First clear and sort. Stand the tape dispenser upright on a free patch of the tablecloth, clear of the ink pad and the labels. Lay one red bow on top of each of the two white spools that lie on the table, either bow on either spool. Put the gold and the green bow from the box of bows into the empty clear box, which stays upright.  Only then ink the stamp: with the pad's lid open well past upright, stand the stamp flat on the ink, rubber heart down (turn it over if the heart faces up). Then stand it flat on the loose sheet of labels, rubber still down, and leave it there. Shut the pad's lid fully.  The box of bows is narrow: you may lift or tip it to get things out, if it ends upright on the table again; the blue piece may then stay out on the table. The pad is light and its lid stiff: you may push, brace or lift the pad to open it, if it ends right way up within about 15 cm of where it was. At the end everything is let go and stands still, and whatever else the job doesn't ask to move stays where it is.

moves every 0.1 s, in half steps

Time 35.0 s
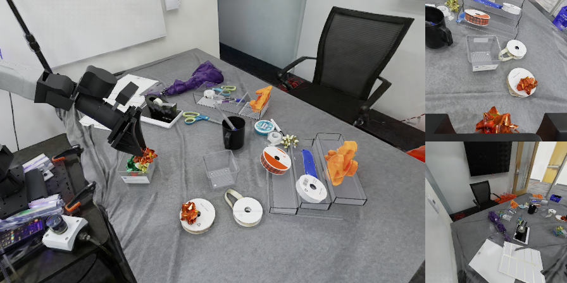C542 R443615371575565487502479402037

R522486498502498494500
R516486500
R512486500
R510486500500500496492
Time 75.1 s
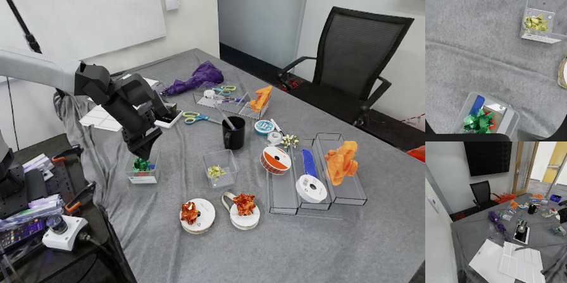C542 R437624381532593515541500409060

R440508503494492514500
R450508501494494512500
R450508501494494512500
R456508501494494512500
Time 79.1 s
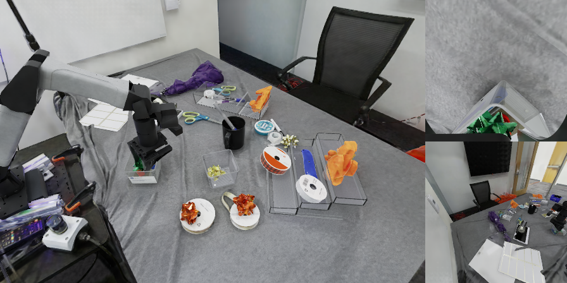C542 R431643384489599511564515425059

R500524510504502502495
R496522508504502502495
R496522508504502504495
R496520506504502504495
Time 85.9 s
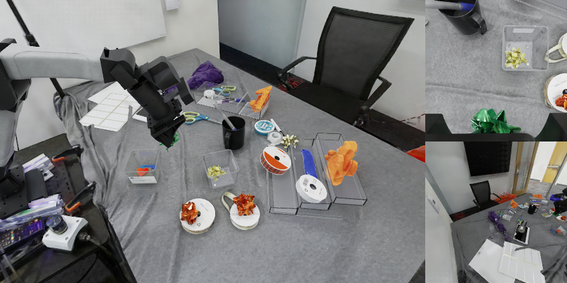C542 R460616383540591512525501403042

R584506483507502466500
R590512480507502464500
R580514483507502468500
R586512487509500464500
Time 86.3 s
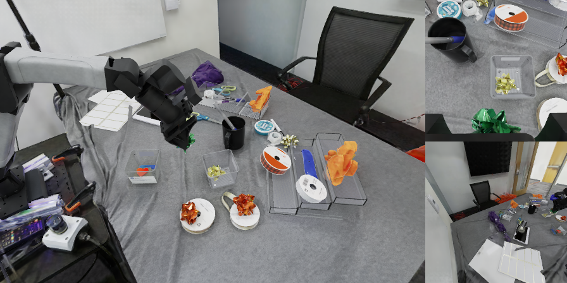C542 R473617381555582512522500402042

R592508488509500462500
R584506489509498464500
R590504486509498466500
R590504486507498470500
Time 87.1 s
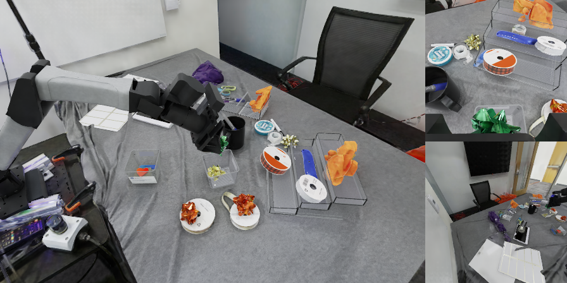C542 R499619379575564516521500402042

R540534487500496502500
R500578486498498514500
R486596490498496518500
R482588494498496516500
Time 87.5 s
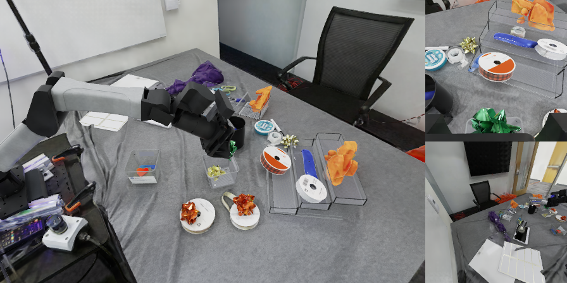C542 R502627378574565516520500402042

R486558494498496510500
R494542494498498506500
R500532494
R500534494
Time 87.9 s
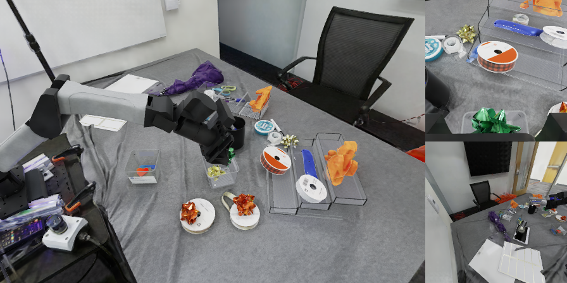C542 R501632378572567516521501402042

R498536494
R494538494
R494540494498498506500
R494542494498498506500
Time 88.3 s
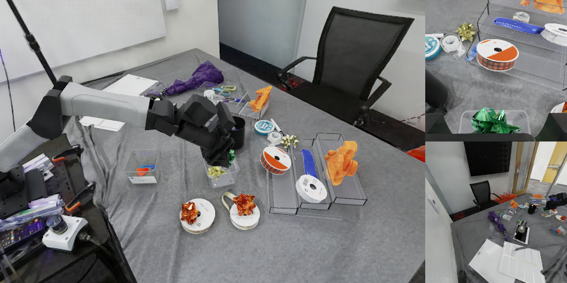C542 R501635378572567516521501402041

R494540494498498506500
R496526494
R498514494
R500508494
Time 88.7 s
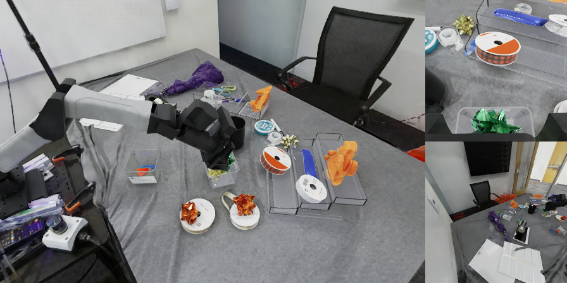C542 R501638378571569516521501402041

R500508494
R498508494
R500508494
R498508494
R498508496
R498508496
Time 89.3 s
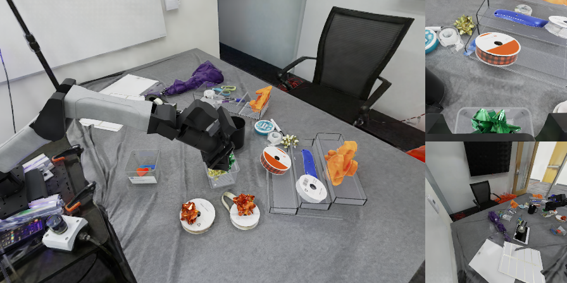C542 R501638377571569516521500402041

R498508496
R496508498
R496506500
R498504502
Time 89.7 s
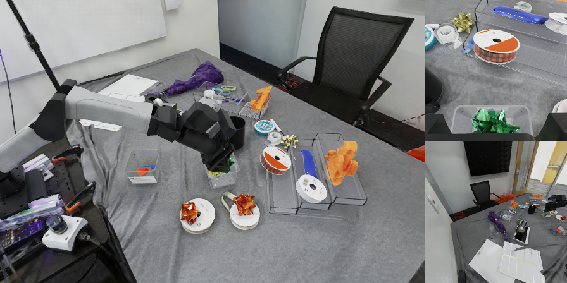C542 R501640377571569515521500402041

R500498502
R500494502
R500496502
R500494502
R500496502
R500494502
R500496502
R500494502
R500496502500500500514
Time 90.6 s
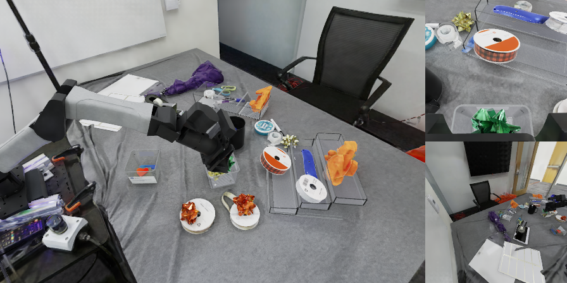C542 R501640377570569516521500402044

R500496502500500500514
R500496502500500500509
R500496502
R500496502
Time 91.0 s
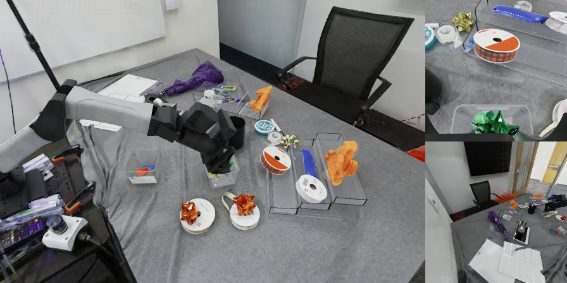C542 R501640377570569516521500402056

R500496502
R498464500
R494434500
R478396498
R462366493
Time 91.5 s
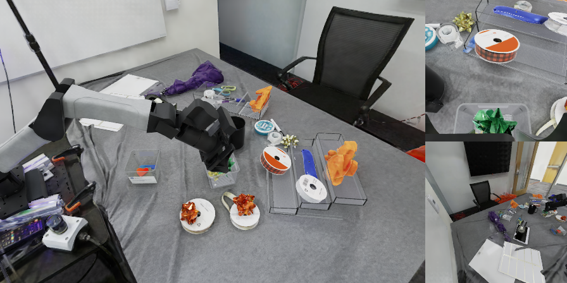C542 R499636377569571515521500402056

R434378493500502506500
R416400495500506512500
R408440494498508520500
R398482494497510530495
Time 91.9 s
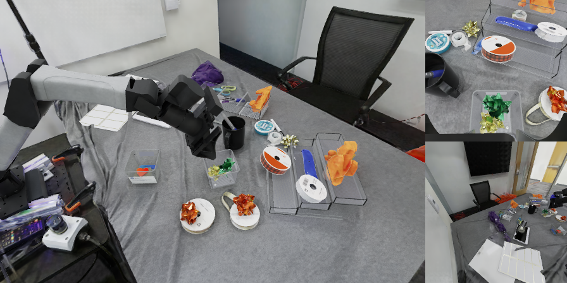C542 R490621376567573515521502402055

R390508492495512536495
R386512492495514538495
R384500494493514536495
R390482496493514530495
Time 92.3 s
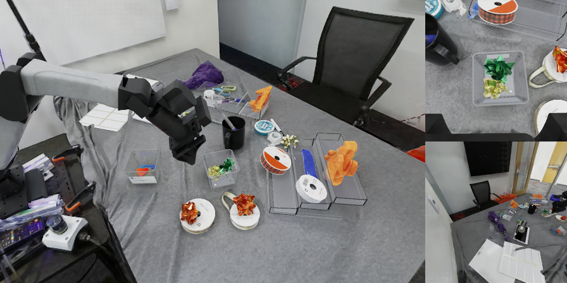C542 R474627375551585511516504401043

R394474496494514528500
R394474494494516528496
R394480494494516528500
R388488492493516530500
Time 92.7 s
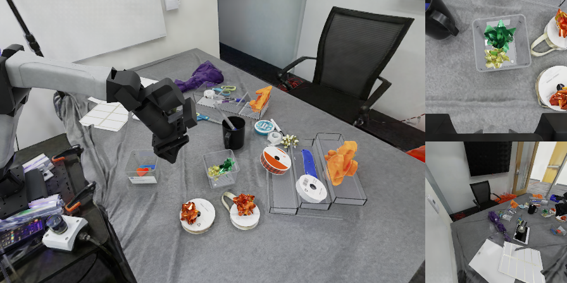C542 R460626375539592507510504401038

R386490492493514532500
R388488492493514532500
R398486494494514528500
R420484495494510520500
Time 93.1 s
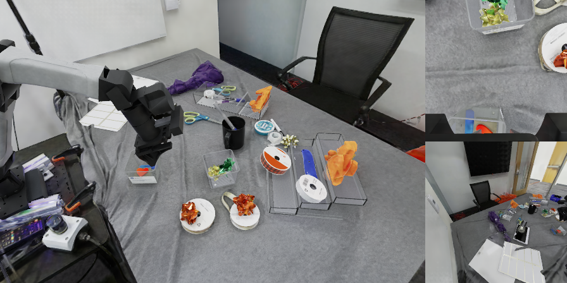C542 R445627375523597504504503400039

R432482495494510516495
R442482495494508514495
R446482495494508512500
R450482495494508510500
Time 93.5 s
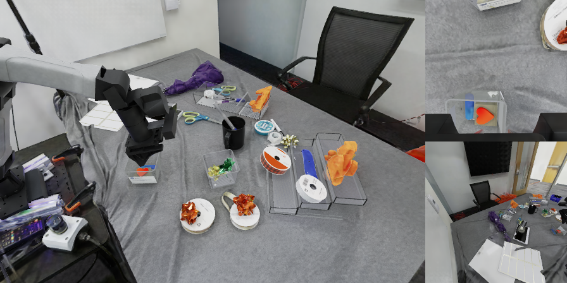C542 R437627375515599503501502400034

R456482495496506508500
R462480495496506506500
R468480495496504504500
R470482495496504504500
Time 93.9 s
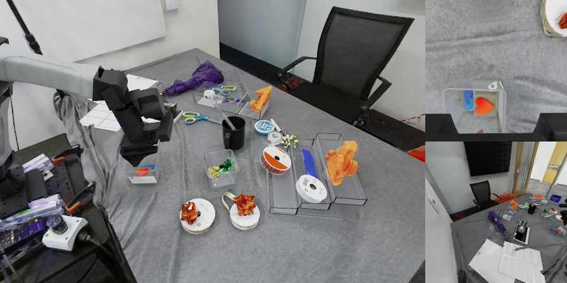C542 R433627375510599502499502400034

R470482495496504504500
R470482495496504504500
R476482498
R482482498
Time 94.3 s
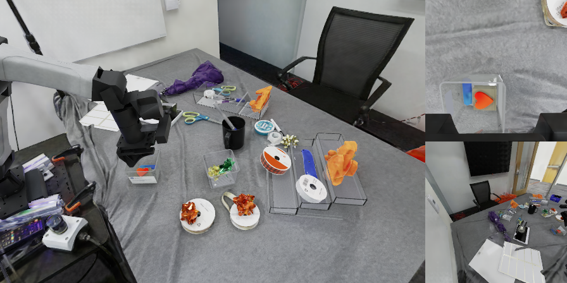C542 R430628375507600501498502400034

R488480498
R490482496
R490480496
R490480496
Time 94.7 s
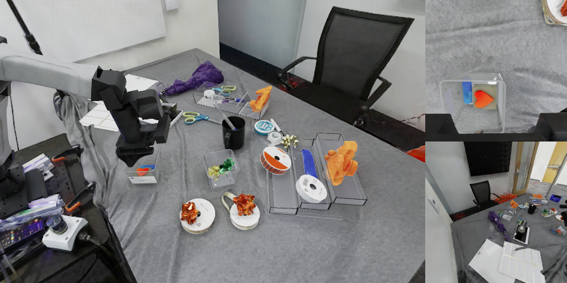C542 R430627375507600501498501400034

R492482496
R496490498
hold
R498506498
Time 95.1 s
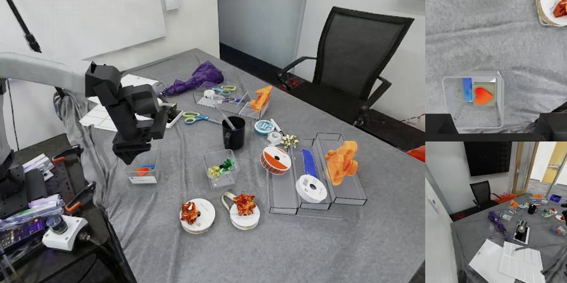C542 R429625375509600500497500400034

R498506500
R500504500
R500504500
R500504500
R500504500
R500504500
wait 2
R516512490512500510500
R534522479524500520500
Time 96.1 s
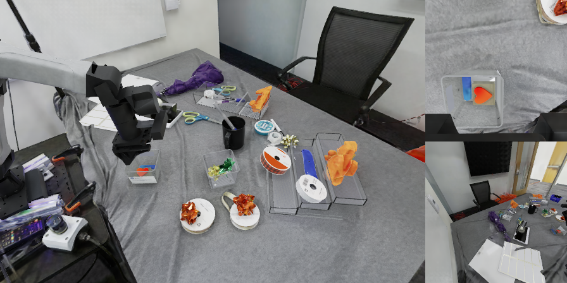C542 R430625374506600501497501400034

R542536479528498528500
R538546475529498535500
R508550492523494538500
R490552512517490542500
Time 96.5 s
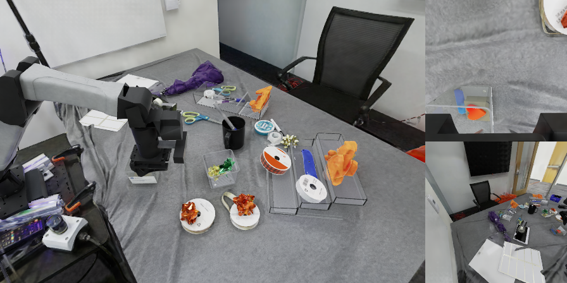C542 R437633370491599511494511401034

R480546520513490538500
R480540518509492532500
R484522514508494520500
R490506510508496512500
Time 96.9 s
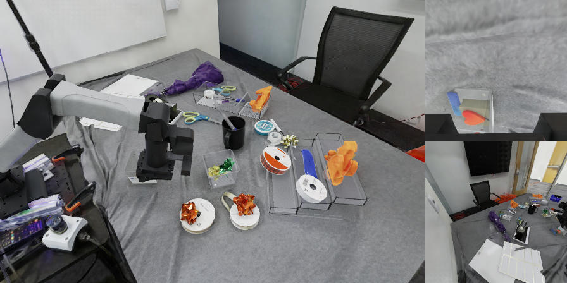C542 R435640371476596513495512401034

R498498508506498504467
R504498506506498500467
R504502506506498500480
R504504504
